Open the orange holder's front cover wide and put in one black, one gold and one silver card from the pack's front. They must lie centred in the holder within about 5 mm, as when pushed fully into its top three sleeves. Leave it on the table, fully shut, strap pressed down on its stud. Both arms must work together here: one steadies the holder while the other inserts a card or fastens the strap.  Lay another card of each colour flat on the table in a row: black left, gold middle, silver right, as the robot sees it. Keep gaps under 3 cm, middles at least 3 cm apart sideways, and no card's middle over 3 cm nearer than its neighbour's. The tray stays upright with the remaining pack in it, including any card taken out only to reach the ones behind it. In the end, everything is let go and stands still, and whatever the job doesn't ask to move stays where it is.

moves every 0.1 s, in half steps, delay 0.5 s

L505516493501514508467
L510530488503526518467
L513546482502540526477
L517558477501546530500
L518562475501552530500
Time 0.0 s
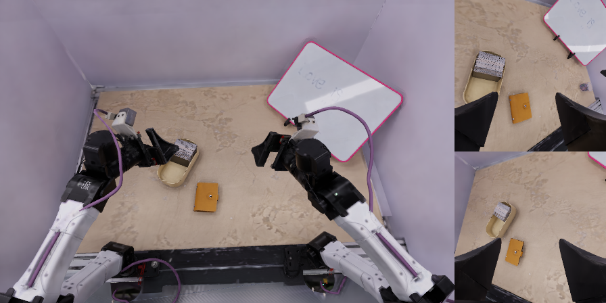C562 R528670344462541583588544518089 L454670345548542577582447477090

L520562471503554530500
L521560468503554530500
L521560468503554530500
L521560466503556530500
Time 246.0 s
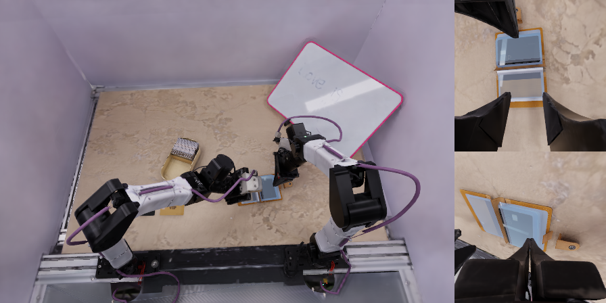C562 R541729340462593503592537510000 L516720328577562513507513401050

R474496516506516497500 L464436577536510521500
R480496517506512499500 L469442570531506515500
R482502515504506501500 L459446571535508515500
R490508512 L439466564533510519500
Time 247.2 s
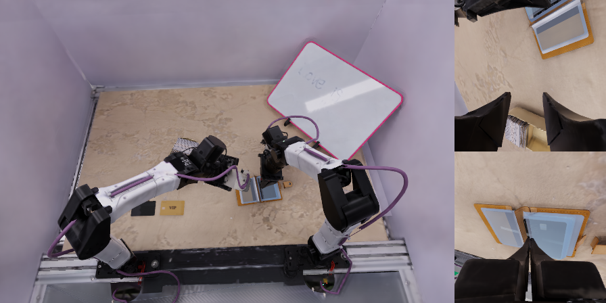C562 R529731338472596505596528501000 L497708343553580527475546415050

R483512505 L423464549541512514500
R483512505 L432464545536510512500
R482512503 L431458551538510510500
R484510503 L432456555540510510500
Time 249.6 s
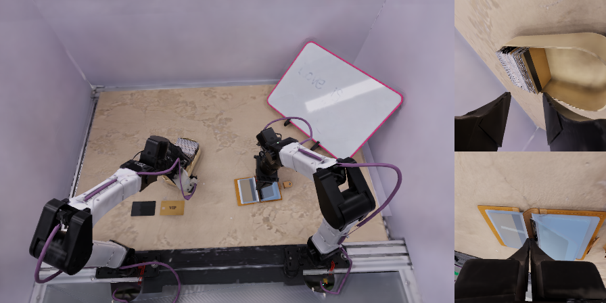C562 R526732337473596503596527499000 L454716360536578551447562442050

R496460511507500503500
R494460513507500505500
R494460513507500505500 L498504498
R494464513507500505500 L498504498
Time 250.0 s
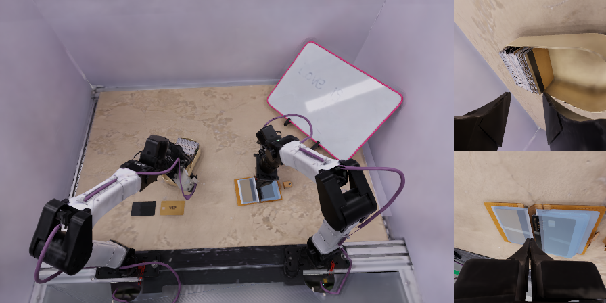C562 R525729337473596504596527499000 L454715361537577552448563443050

R497476507 L498504498
R502492500 L498504498
R503504495 L498504498
R502506498 L498504498
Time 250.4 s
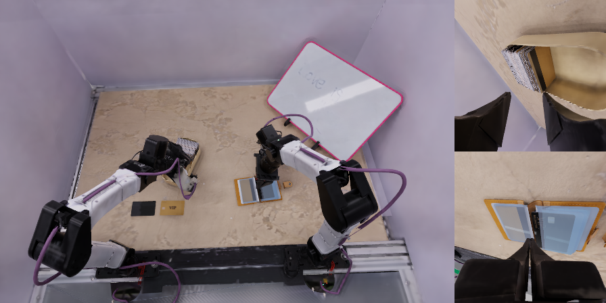C562 R525727337473596504596527499000 L454714361537577552448564443050

R500506498
R500506500
R500506500
R500506500
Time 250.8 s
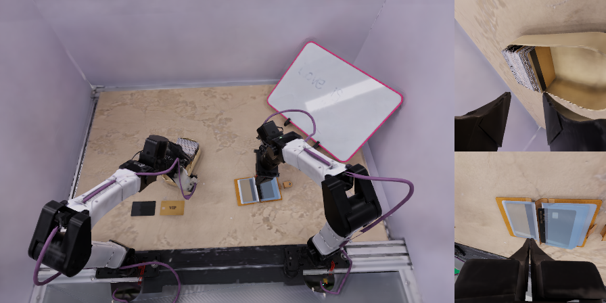C562 R525723338472596507596528500000 L454714361537577552448564443050

R500504498
R500506498
R500504498
R500504500
R500504500
R500504500
R500504498
R500504498
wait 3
R521498503500496512500
R543492505500492522500
R566492506501490532500
R572486509504486540500
R559492505507482543500
R547500505510478547500
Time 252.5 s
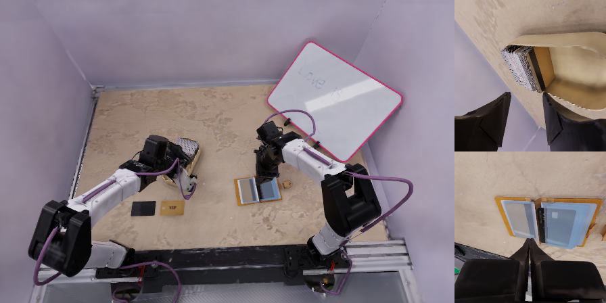C562 R525723338471596506596529500000 L454714360537577552448563443050

R526524500510476547500
R510546496508476549500
R482538491506480538500
R463516494506486525500
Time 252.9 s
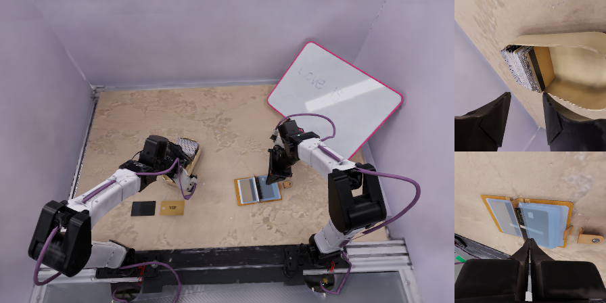C562 R537725340458591503591542499000 L454714360537577552448563443050

R453486499511490517500
R455480499507492509500
R457470497505496507500
R459460494503500506500
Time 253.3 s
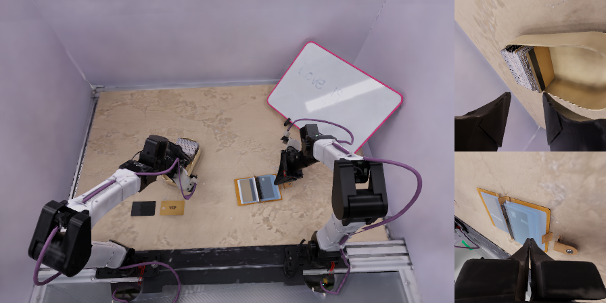C562 R542730340443582501582557505000 L454714360537577552448563443050

R454454493504502499500
R451452496505504493500
R445460497505506483500
R445470499506508475500
